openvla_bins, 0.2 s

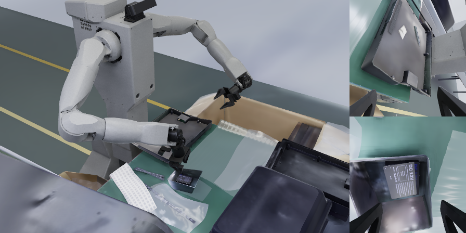R 36 240 1794, 18 76 63, 42 -64 65, 67. L 255 -78 2189, -79 60 -16, -54 -79 -30, 71. Camera 1309, 0 -83 -56

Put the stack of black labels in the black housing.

130 130 124 127 128 126 189 128 128 128 128 128 128 203
